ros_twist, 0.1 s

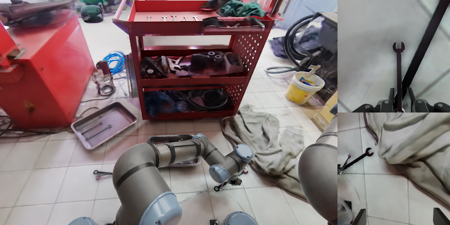R 223 -717 271, 0 38 -93, 0 -93 -38, 88. L 241 -343 35, 0 1 -100, -62 -78 0, 21. Camera -106 -15 959, 69 -3 -73, -3 -100 1

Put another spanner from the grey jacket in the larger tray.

right_twist: {linear: {x: 0.000, y: 0.000, z: 0.000}, angular: {x: 0.00, y: 0.00, z: 0.00}}
right_gripper: {position: 0.088}
left_twist: {linear: {x: 0.000, y: -0.002, z: -0.009}, angular: {x: 0.00, y: 0.00, z: 0.00}}
left_gripper: {position: 0.020}
